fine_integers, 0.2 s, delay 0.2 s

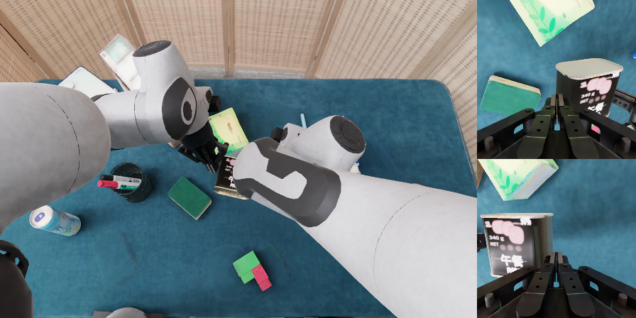R 368 -53 116, 0 36 -93, -15 -92 -36, 1. L 409 64 132, -30 -27 -92, -10 -95 31, 1. Camera 152 -12 847, 36 2 -93, 5 -100 0
36815,-5340,11567,-27639,2142,401,139,40949,6430,13151,28094,-2060,-4101,141

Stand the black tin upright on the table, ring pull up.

36795,-9191,13266,-27136,4868,-714,0,40887,-1899,12423,27800,-4976,-5294,0
